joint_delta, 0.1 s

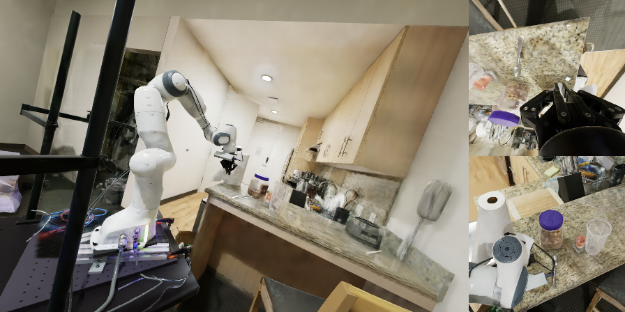R joints -39 -22 53 -138 29 144 -30, 531 132 126, 38 7 -92, -37 93 -8, 10. Camera -208 -668 344, 68 73 -8, 71 -63 30

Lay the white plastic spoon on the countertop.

R496487550452506558567490
